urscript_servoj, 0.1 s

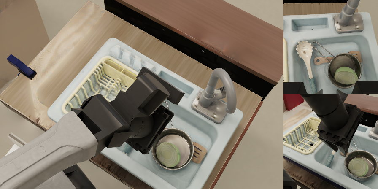R joints -16 54 38 -44 1 -10, 187 -65 115, 47 -15 -87, -13 -99 11, 28. Camera -19 -192 867, 35 23 -91, 55 -83 0
servoj([-0.2776, 0.9352, 0.6559, -0.7737, 0.0201, -0.1817])
rq_move(159)

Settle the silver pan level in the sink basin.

servoj([-0.2697, 0.9285, 0.6473, -0.7721, 0.0031, -0.2384])
rq_move(160)
